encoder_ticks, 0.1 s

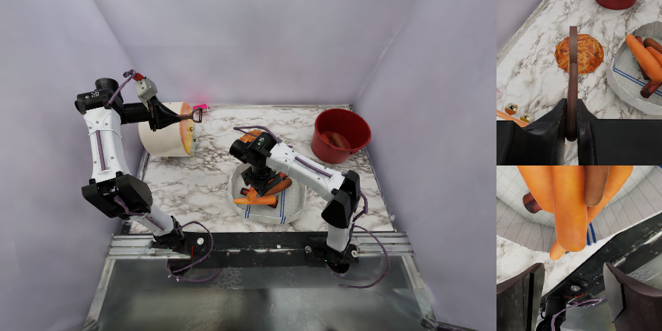R joints 58 111 108 -89 6 105, 181 11 166, 6 -8 -99, -73 -68 1, 61. L joints 24 94 108 -82 74 68, 344 289 352, 48 -84 -26, -87 -49 -2, 10. Camera -110 16 853, 49 3 -87, 7 -100 0
2706,3315,3275,1040,2122,3244,61,2318,3120,3277,1120,2895,2823,10

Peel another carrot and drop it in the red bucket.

2706,3311,3240,1076,2122,3241,62,2318,3120,3277,1120,2895,2823,0
